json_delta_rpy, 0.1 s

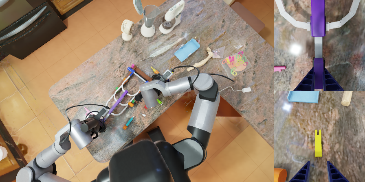R 360 -373 48, 27 -71 -65, -93 -36 0, 28. L 283 120 65, 10 -23 -97, -90 -44 1, 14. Camera 223 -84 960, 15 -7 -99, -43 -90 0

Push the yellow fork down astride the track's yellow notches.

{"left": {"position": {"x": 1.3, "y": -2.8, "z": -0.1}, "grip": 0.00}}
